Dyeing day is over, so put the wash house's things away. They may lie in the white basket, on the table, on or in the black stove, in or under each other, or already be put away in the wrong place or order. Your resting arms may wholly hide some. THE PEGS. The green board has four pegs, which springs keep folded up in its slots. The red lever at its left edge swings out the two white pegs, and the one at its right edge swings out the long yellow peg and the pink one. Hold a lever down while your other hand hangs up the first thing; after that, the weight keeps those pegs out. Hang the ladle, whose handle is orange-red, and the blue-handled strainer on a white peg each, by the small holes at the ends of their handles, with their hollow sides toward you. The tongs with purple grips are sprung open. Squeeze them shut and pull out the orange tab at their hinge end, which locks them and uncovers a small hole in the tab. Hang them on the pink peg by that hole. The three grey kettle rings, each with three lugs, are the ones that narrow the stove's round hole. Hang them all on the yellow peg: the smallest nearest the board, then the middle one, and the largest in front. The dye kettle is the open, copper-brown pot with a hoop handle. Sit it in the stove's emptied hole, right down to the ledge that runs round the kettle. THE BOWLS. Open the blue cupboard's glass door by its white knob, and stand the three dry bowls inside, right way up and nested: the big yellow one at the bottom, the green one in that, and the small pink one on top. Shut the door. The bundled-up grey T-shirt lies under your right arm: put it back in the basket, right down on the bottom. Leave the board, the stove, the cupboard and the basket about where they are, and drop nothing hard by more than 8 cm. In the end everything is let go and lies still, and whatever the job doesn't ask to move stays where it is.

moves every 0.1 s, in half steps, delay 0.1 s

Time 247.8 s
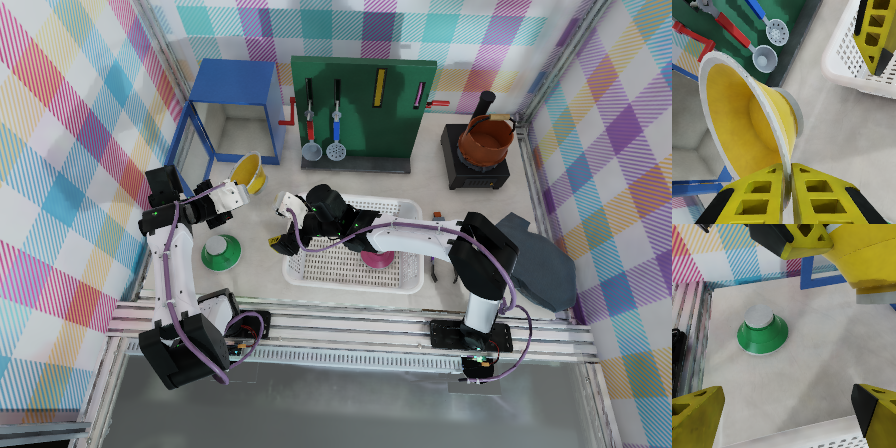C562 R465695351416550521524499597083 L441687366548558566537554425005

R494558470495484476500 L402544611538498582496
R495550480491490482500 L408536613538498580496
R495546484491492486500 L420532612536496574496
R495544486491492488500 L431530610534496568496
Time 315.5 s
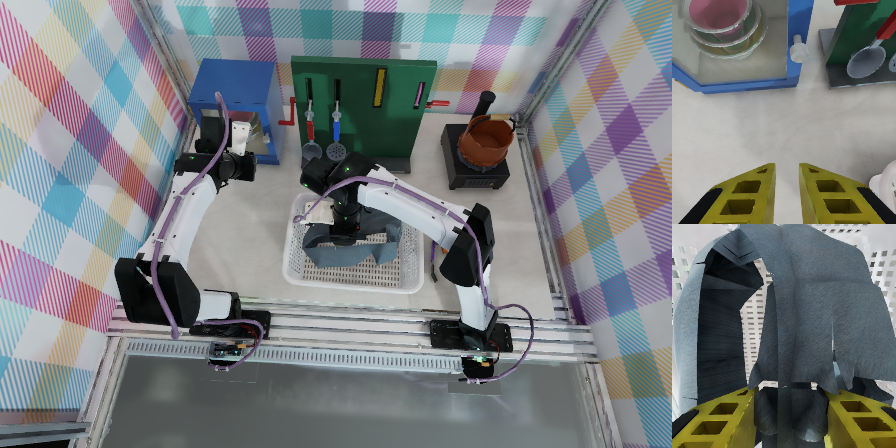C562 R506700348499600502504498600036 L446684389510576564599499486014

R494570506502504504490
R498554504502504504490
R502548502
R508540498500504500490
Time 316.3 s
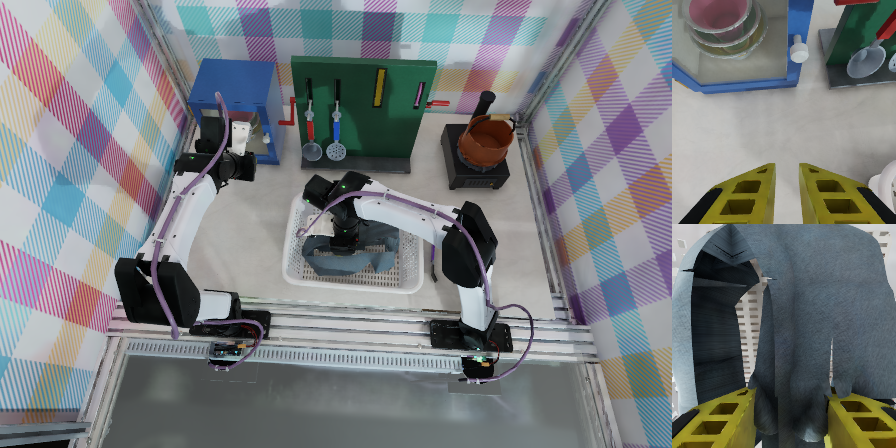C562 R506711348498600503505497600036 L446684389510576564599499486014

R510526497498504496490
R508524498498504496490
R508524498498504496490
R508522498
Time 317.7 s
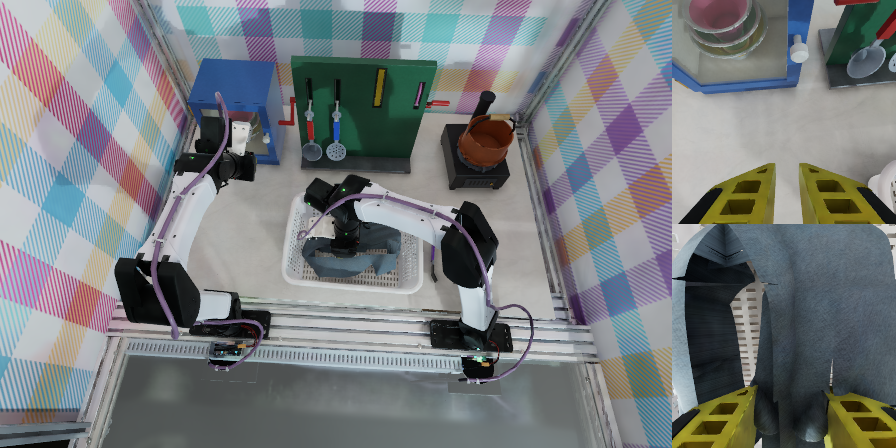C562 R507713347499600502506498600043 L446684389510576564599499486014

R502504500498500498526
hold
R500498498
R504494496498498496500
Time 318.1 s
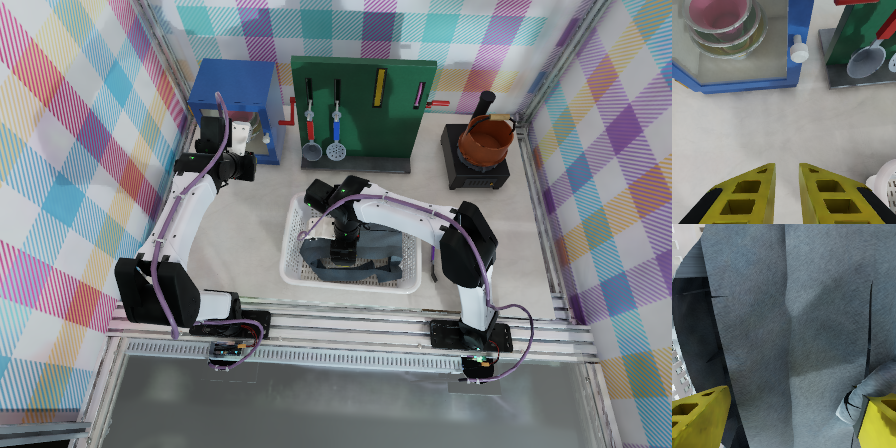C562 R507714347499600502506498600075 L446684389510576564599499486014

R510474492496498494500
R517454489494500492500
R519422487493500490500
R521398485493498490500
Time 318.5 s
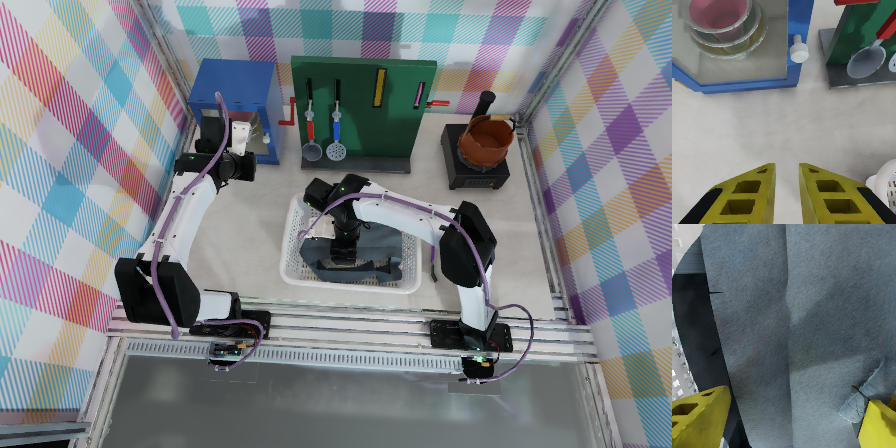C562 R507711347500600501506499600075 L446684389510576564599499486014

R521384487496498494500
R523382489496498494500
R520380501502496502500
R511376513509496512500
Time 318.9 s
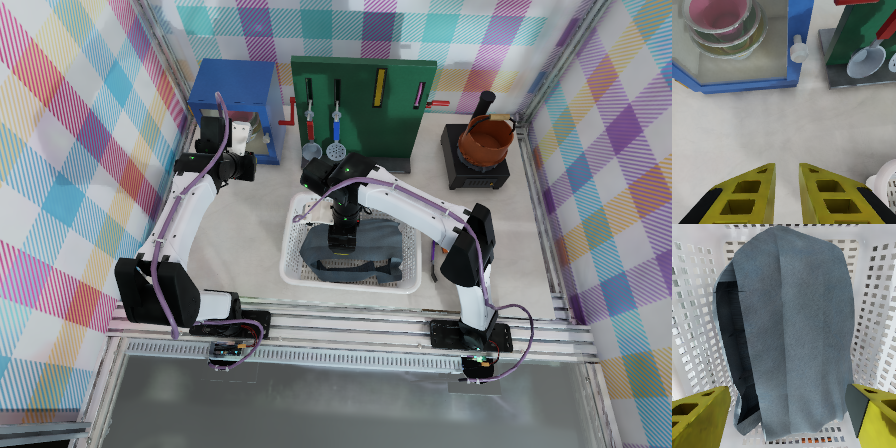C562 R505694348496600504506497600075 L446684389510576564599499486014

R514372535517494521500
R517368557523494529500
R542380572525492527500
R560396577527490521500
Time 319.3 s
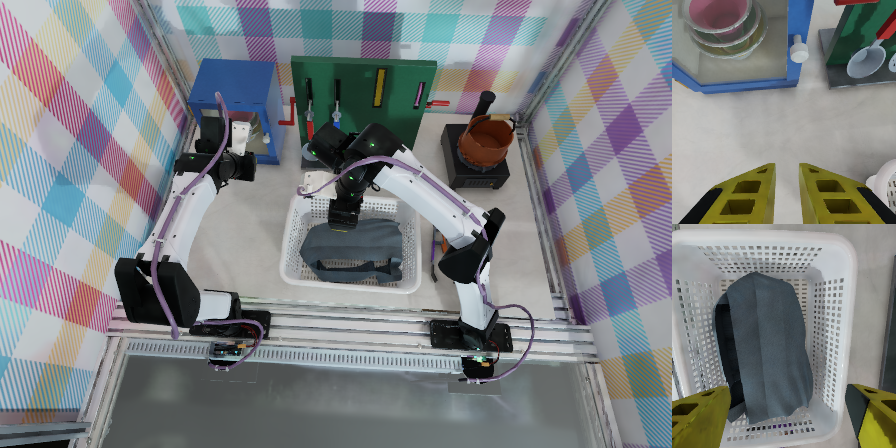C562 R503673356480597516507485599075 L446684389510576564599499486014

R588424580522488509500
R604434579522488505500
R620444576520488501500
R630448569520486497500
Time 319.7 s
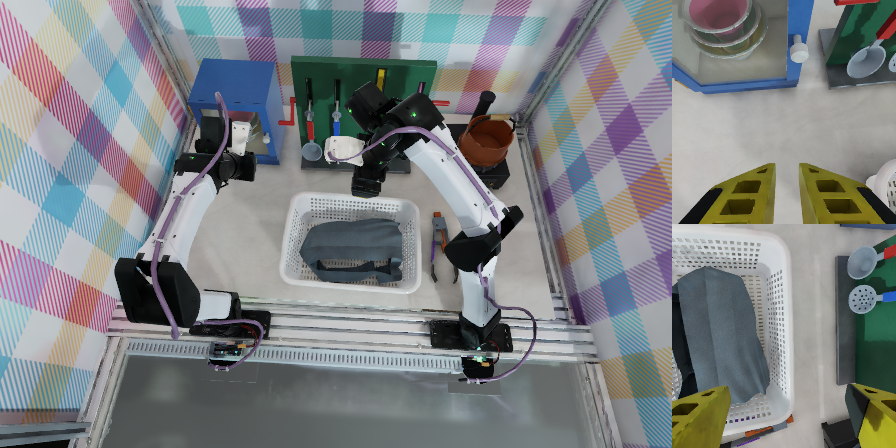C562 R516665373475594525509476597075 L446684389510576564599499486014

R635442559522486497500
R637438551526484497500
R639432547530486496500
R641424549536486496500
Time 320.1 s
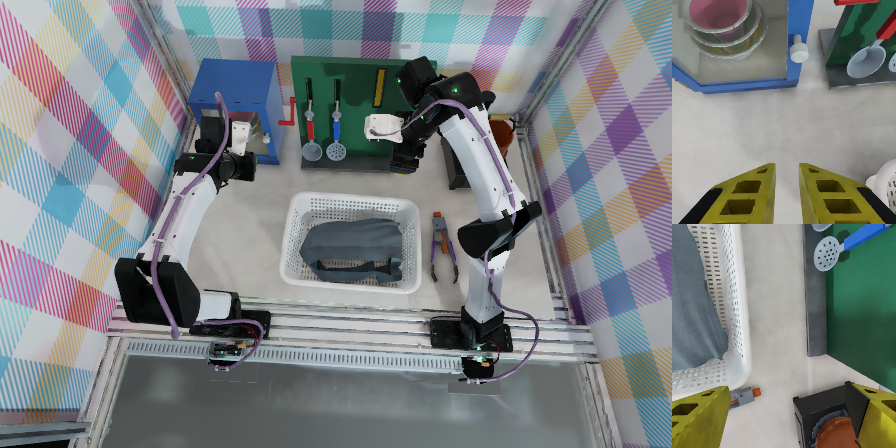C562 R541663389479593531508470595075 L446684389510576564599499486014

R639420551542486494500
R635416557548486494500
R635410557554488489500
R635404553555488485500
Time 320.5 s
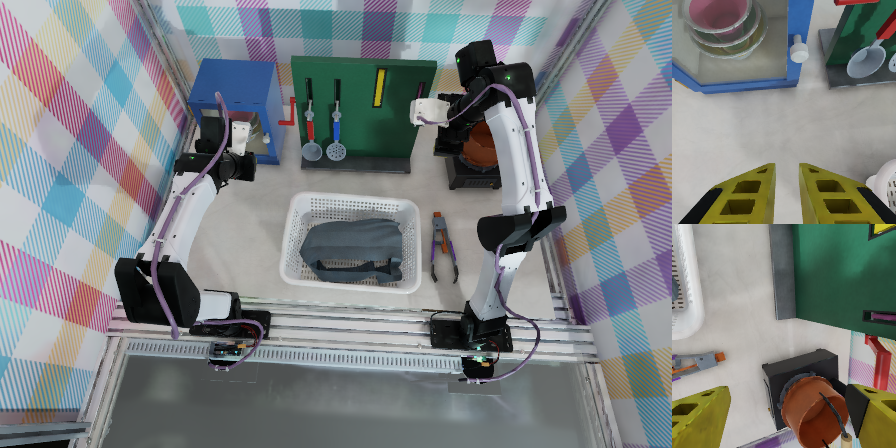C562 R563659398483590541507460591075 L446684389510576564599499486014

R637408547555490481500
R634416545553492479500
R625438548547492478500
R613452550543494478500
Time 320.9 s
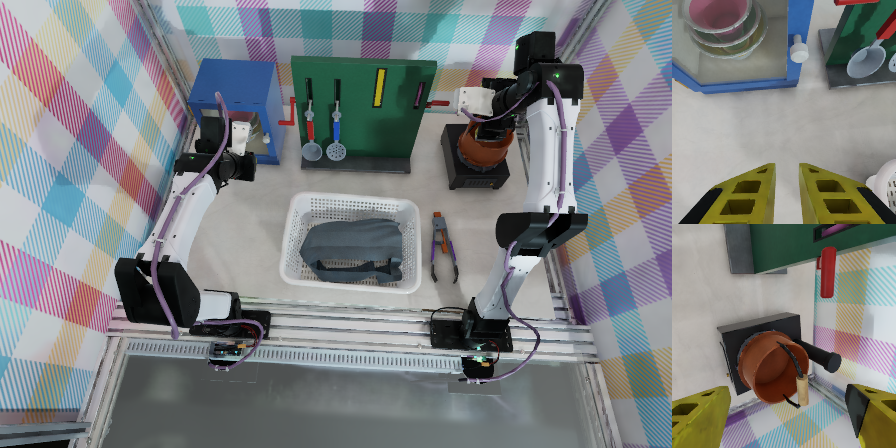C562 R587654406491583556505444583075 L446684389510576564599499486014

R589480552535494480500
R573498550531494482500
R554510543525494487500
R544508536523496489500
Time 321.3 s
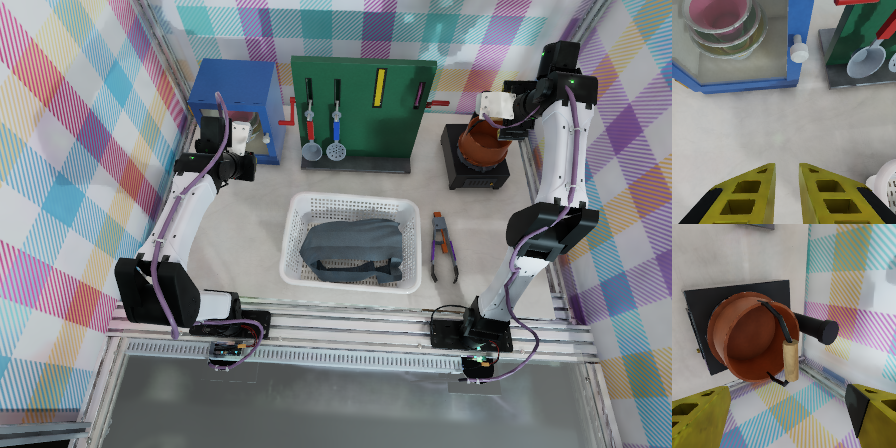C562 R602663413497581559501441581075 L446684389510576564599499486014

R531490522522496493500
R521480513520498495500
R510460507520498495500
R504452504520496495500
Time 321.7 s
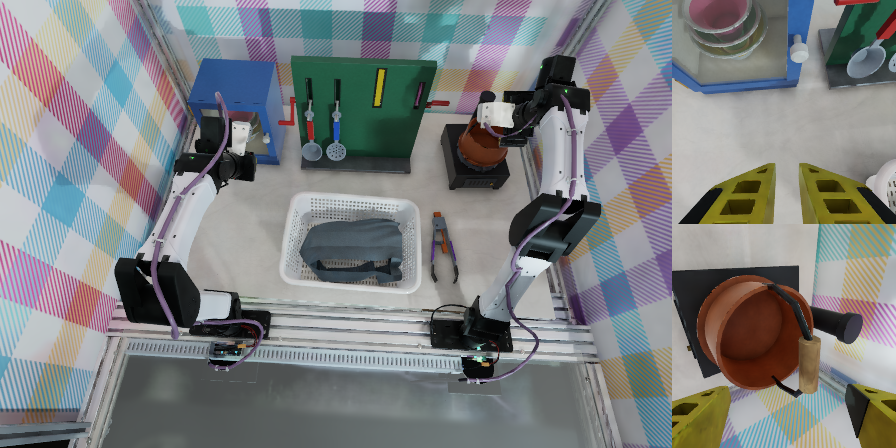C562 R607673416498581558500442581075 L446684389510576564599499486014

R502444502520496495500
R502446498518496495500
R502446496518498497500
R502446496518498497500
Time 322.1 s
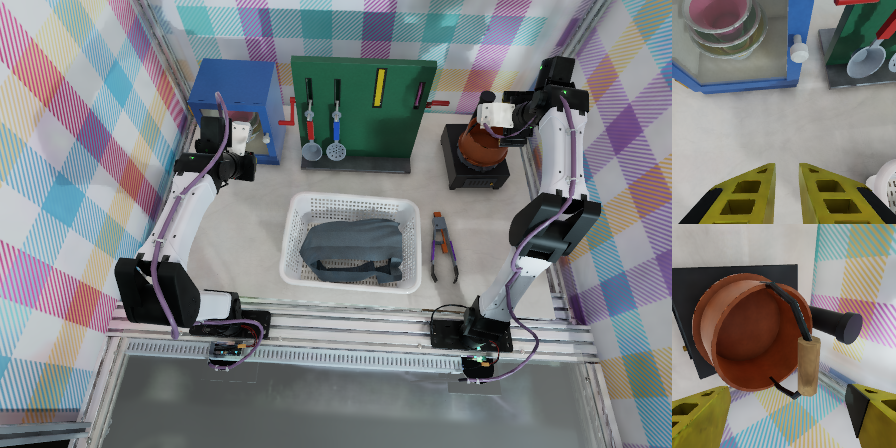C562 R607672417498580559499441580075 L446684389510576564599499486014

R502450496516498497500
R502462498512498497500
R502484500
R500500504
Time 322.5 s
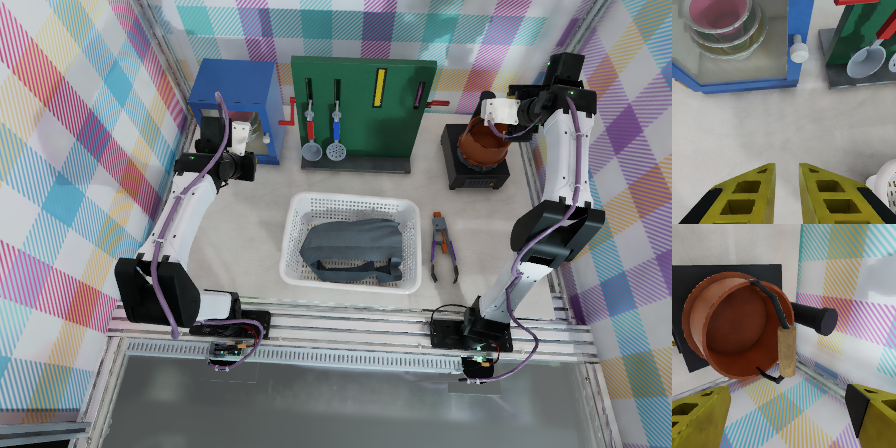C562 R607665416498576565497435576075 L446684389510576564599499486014

R500504504
R500506502
R500506502
R500506502
R500506502
R500506502
R500504502
R500504502
R500504502
R500504502
R500504502
R500504502
R500504502
R500504502
R502504502
R503508510500502500469
R505514520502502500469
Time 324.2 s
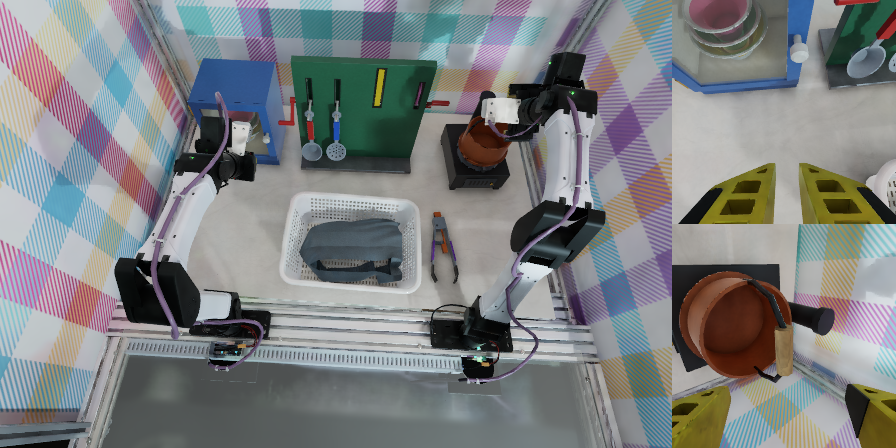C562 R607665416498576566497434575067 L446684389510576564599499486014

R504528532502500500484
R504538542
R502544540
R500544536
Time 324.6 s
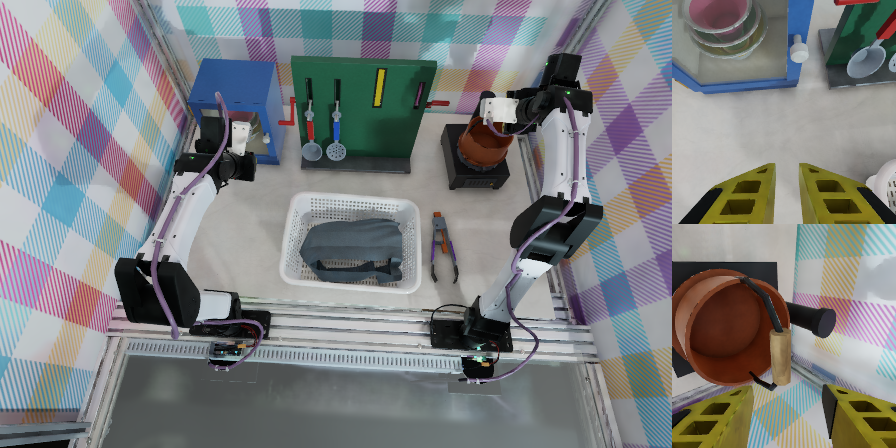C562 R608669421499575566497434575044 L446684389510576564599499486014

R499542528
R499540524
R497538518496500500500
R495534514
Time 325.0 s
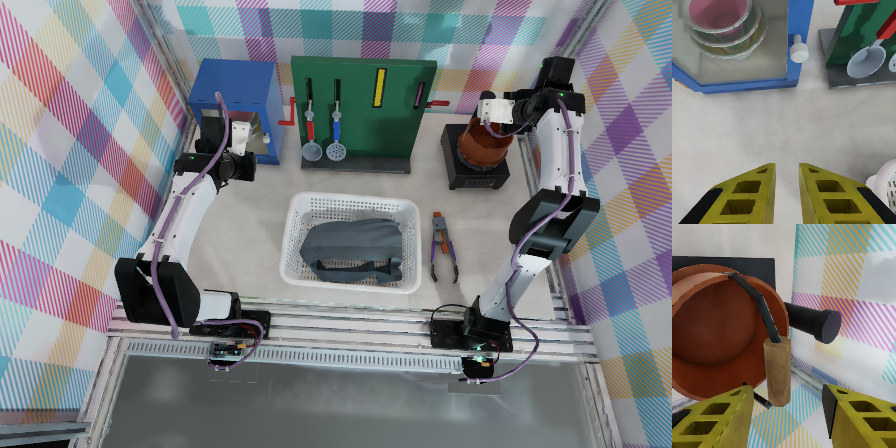C562 R609673424499575567497433575044 L446684389510576564599499486014

R494526508
R494516504
R494510504
R494510502
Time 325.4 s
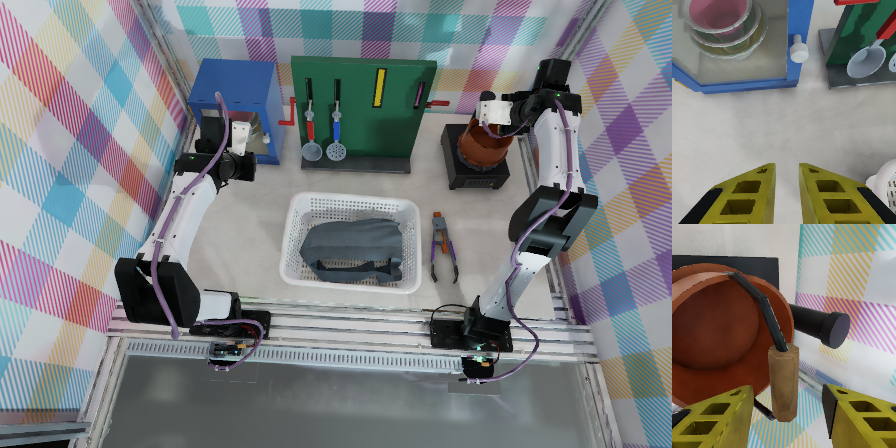C562 R609675425498575566497434575044 L446684389510576564599499486014

R492512502
R492512502
R494512502
R498510500
R502508500
R504508498
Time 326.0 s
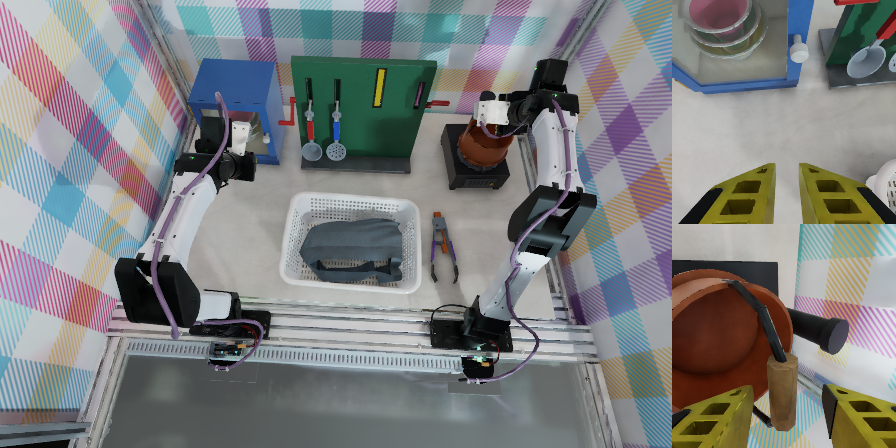C562 R608676426498575566496434575044 L446684389510576564599499486014

R504508498
R504504500
hold
hold
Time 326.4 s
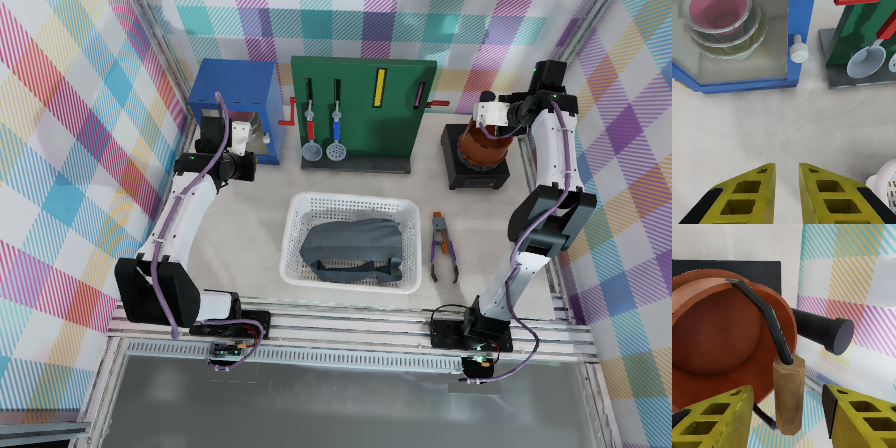C562 R608677425498576565497435576044 L446684389510576564599499486014

hold
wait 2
R500496500500502500460
R502496500500502500460
R500496500500500500478
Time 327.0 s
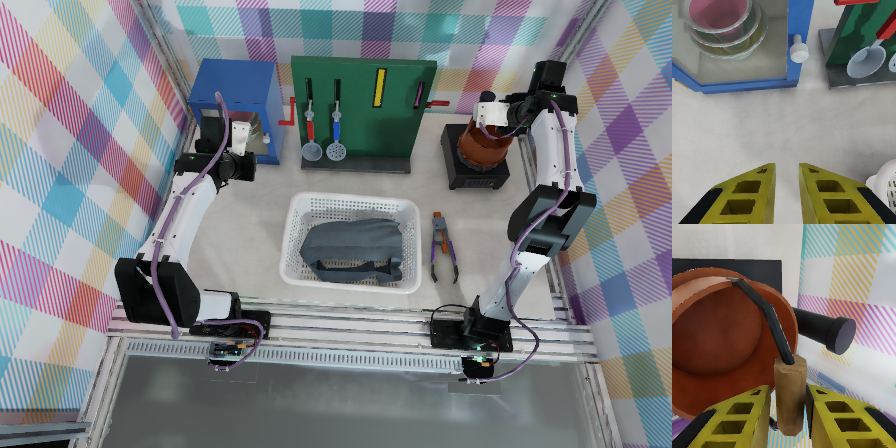C562 R609677426499576565498435576017 L446684389510576564599499486014

R500498498500500500483
R498498498498500500483
R498498496498500500483
R498498492496500502490
R497498490
R497480484494498502490
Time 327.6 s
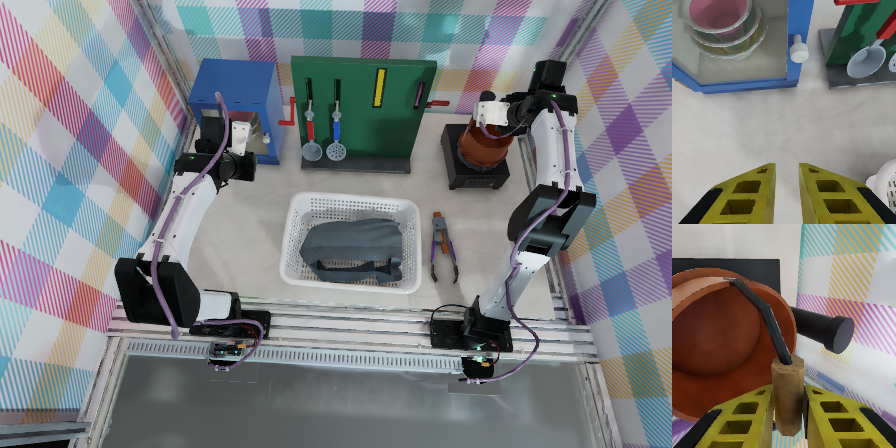C562 R609677426499576565498435576017 L446684389510576564599499486014

R497462480494498502490
R498442464498498500490
R500424454506498500490
R504422426512496497490
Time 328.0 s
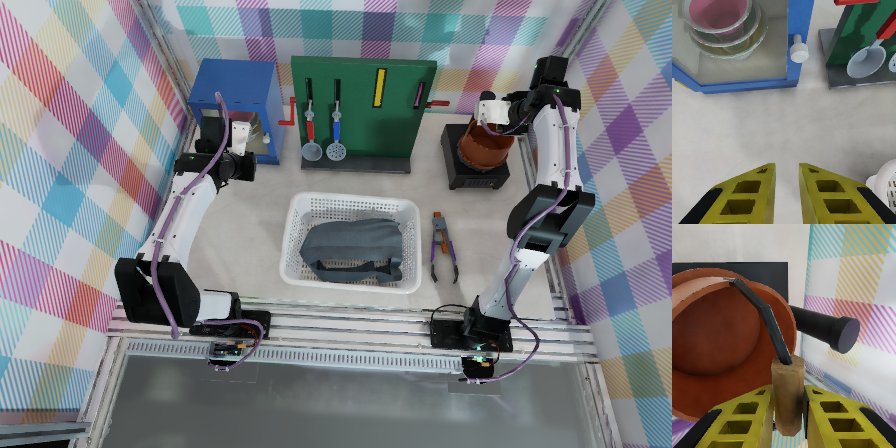C562 R608676424498579561498439579017 L446684389510576564599499486014

R505416394516496497490
R505424360518496497490
R503430356522496497490
R495452372526494497490
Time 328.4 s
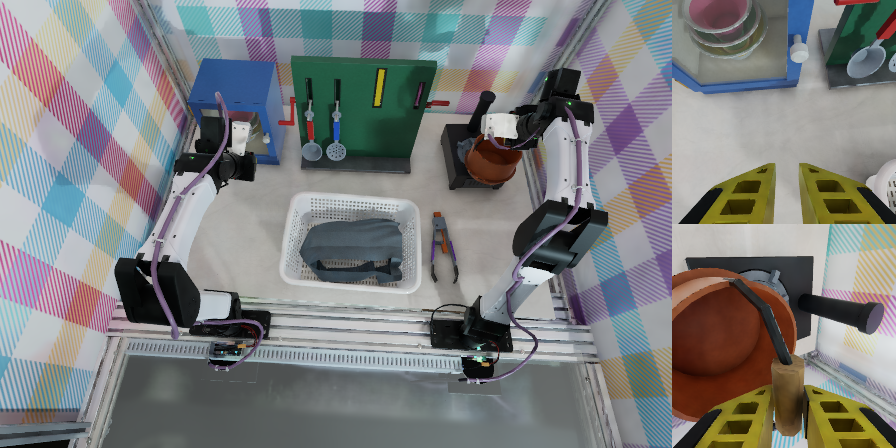C562 R610674404500582557501443582017 L446684389510576564599499486014

R493470392528492497490
R496494414530492494490
R500506428530492494490
R514518455532494492490
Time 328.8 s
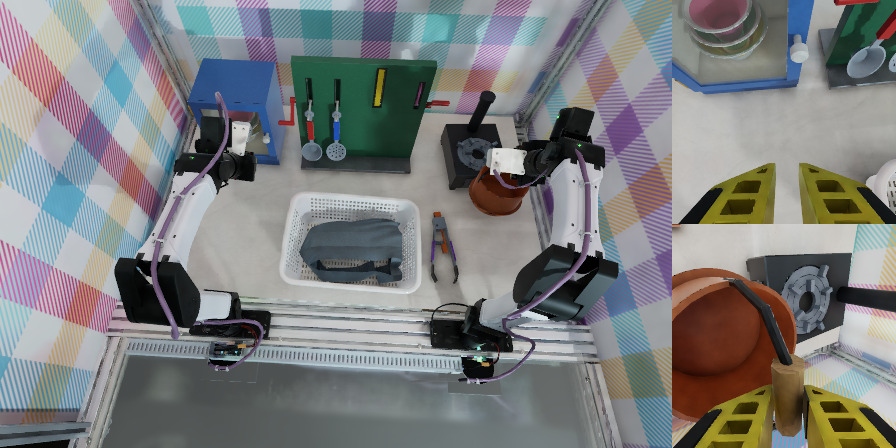C562 R610679385500582557502443582017 L446684389510576564599499486014

R525524479534494492490
R531524510532494492490
R532522530532494492490
R522510537530494492490
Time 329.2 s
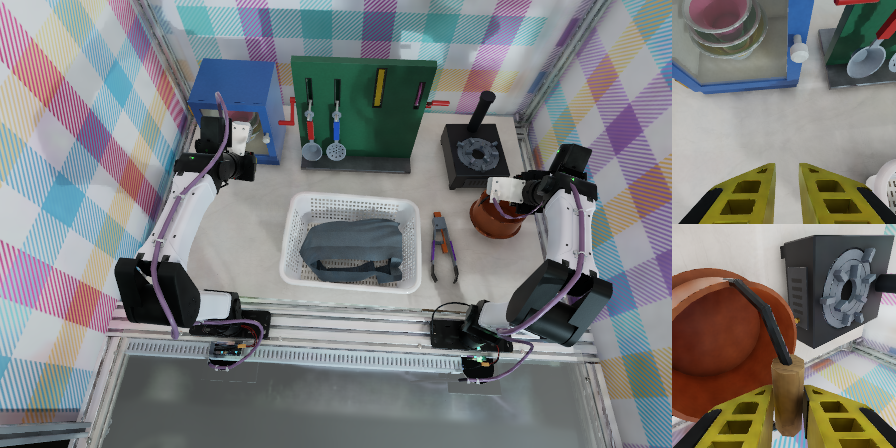C562 R614692377502582557504443582017 L446684389510576564599499486014

R514514535526492495490
R503512528522492497490
R499508520518492499490
R497494518518492499490
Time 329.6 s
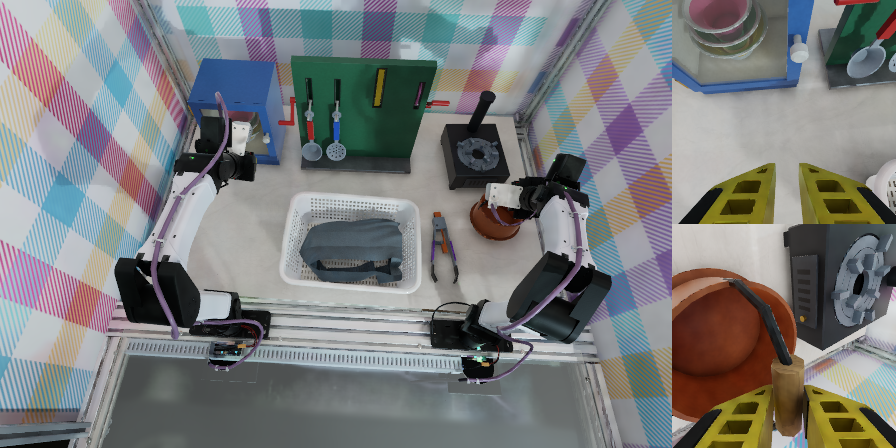C562 R617699379503580560504440580017 L446684389510576564599499486014

R497494512514492499490
R495492510512492499490
R494492508512494499490
R494492508512494499490
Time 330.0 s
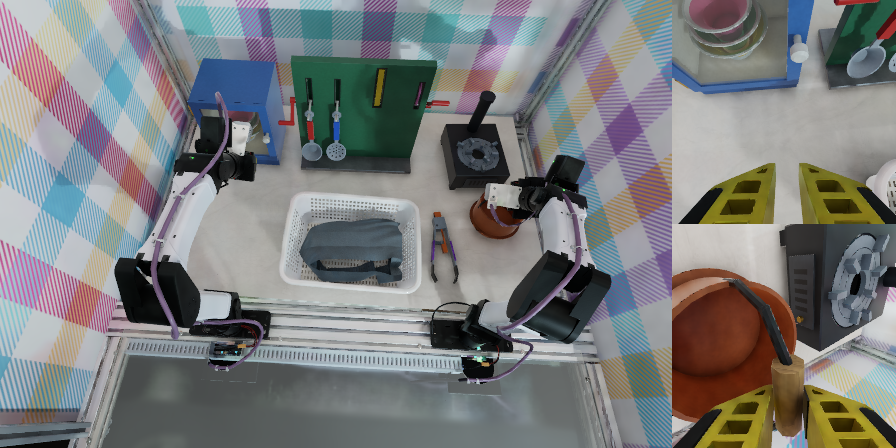C562 R617700379503579561503439579017 L446684389510576564599499486014

R494492508512494499490
R494492506510494501490
R494492506510494501490
R494490504508494502490
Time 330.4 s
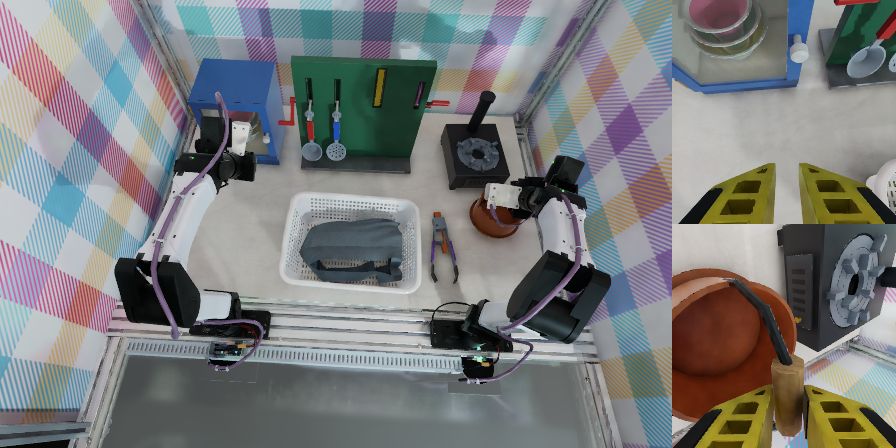C562 R617700380503578563503437578017 L446684389510576564599499486014

R494490502506494500490
R494490502506496500490
R496490500
R498490500
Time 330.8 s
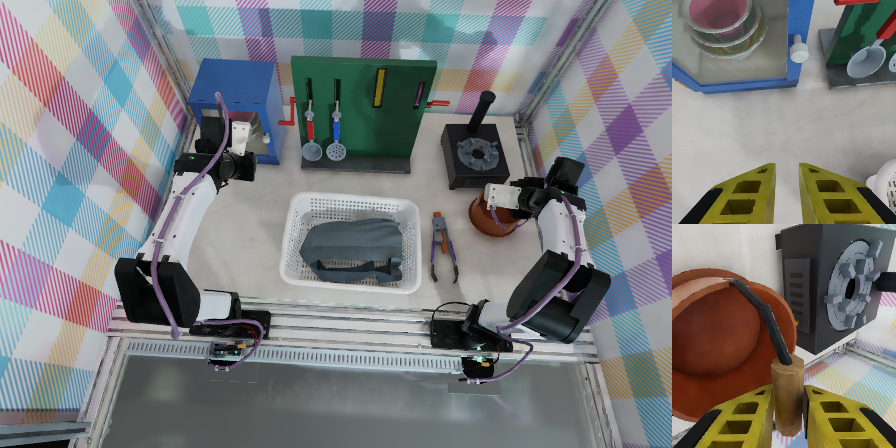C562 R616700380501577564501436577017 L446684389510576564599499486014

R500490500
R500490500
R502490500
R502490500
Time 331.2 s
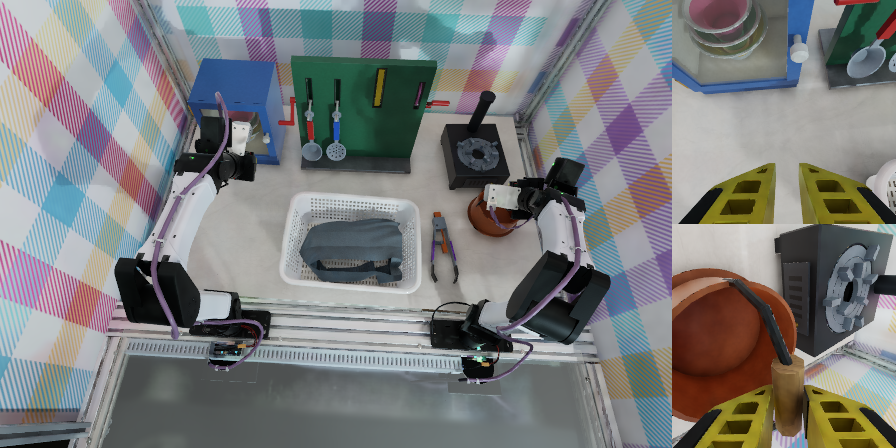C562 R616700380501576565501435576017 L446684389510576564599499486014

R502494500
hold
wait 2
R502500502500502500521
R504500502500502500521
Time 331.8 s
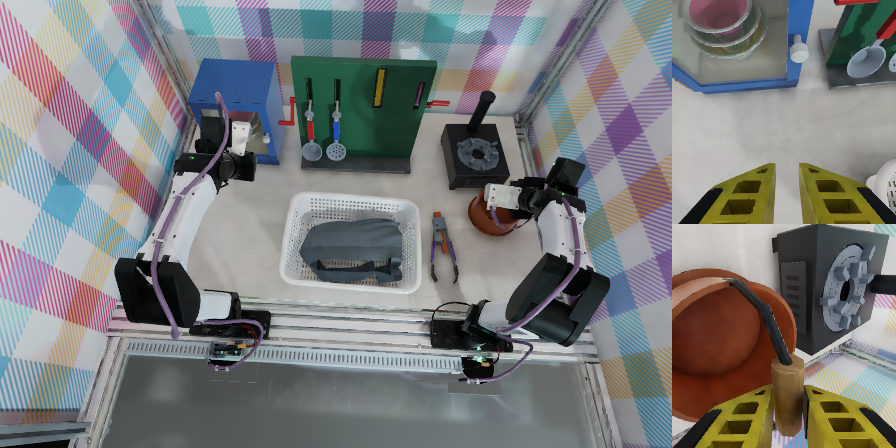C562 R616699380501576565501435576020 L446684389510576564599499486014

R502502502500502500518
R502508500
R500514496494500502500
R498516492492500502500
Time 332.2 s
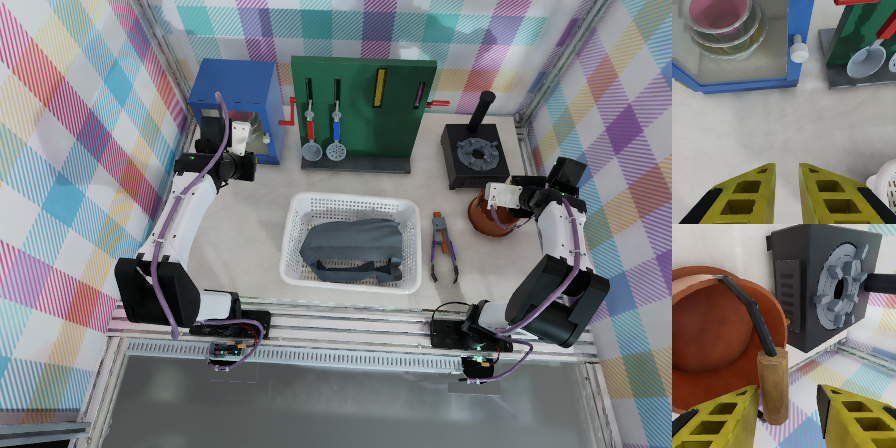C562 R616698381502574567500433574037 L446684389510576564599499486014

R493510482490500505500
R490504470488498505500
R490488454486500507500
R487476441484500507500
R485456443483500511500
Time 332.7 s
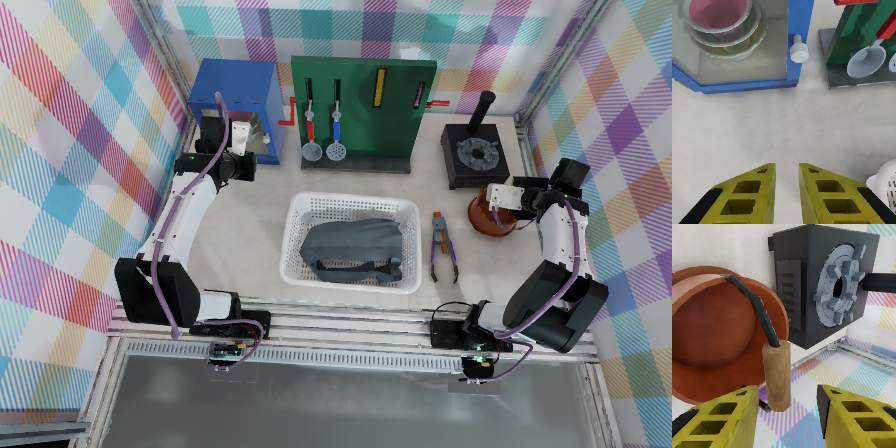C562 R616695378502574567501433574037 L446684389510576564599499486014

R483444447481502513500
R480432453479506517500
R476430453475510521500
R474424463470520532500
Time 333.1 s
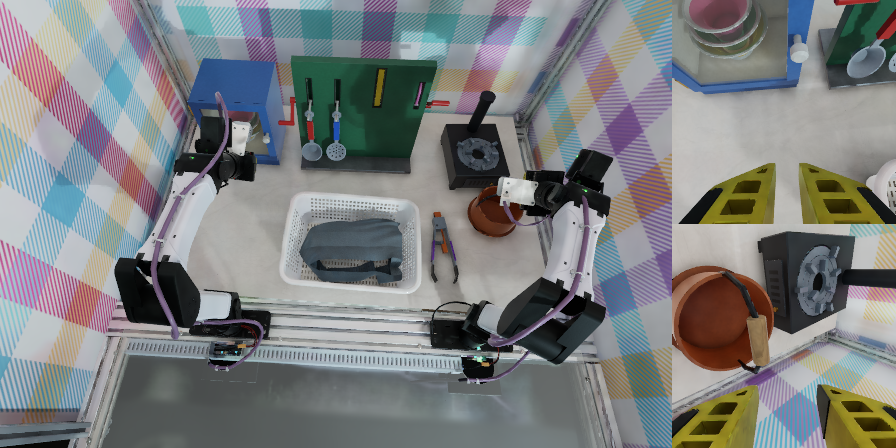C562 R616678374502574567503433574037 L446684389510576564599499486014

R477424471466530542500
R482452501457544556500
R485484521447554567500
R486524543442562571500
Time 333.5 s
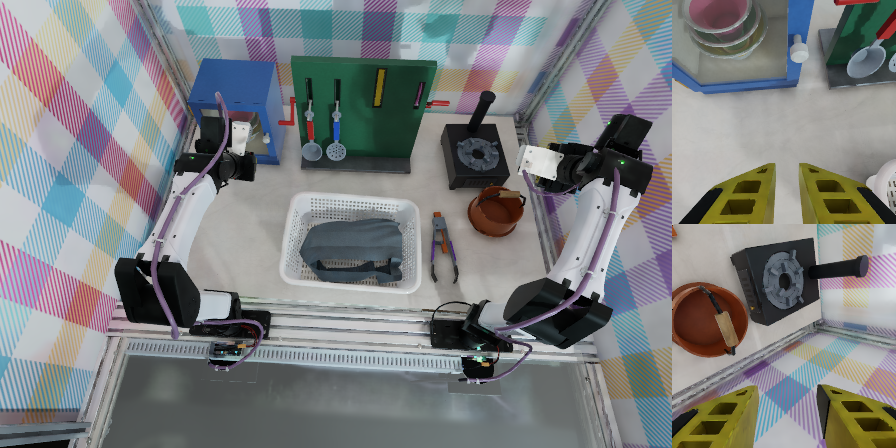C562 R616659376501575566521436574037 L446684389510576564599499486014

R487548553437566569500
R487570555435570563500
R487580559435572557500
R487600561440566547500
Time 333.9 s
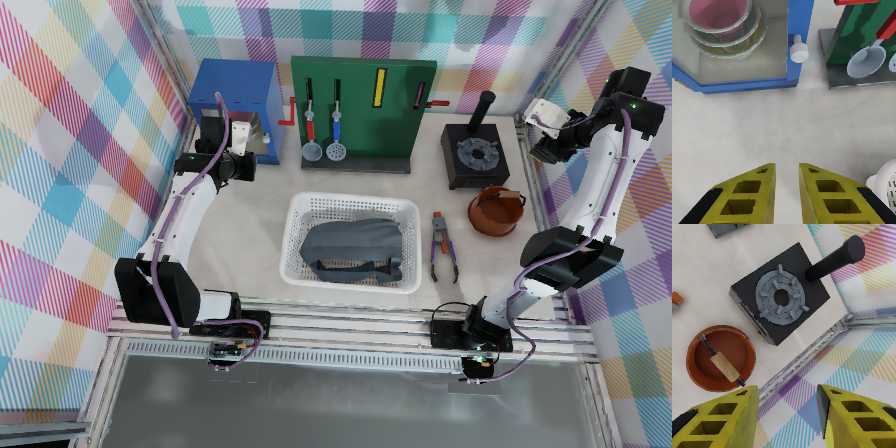C562 R616658391492584553557460572037 L446684389510576564599499486014

R489612565446560539500
R495626560453546528500
R501630564463536520500
R505636554467526512500
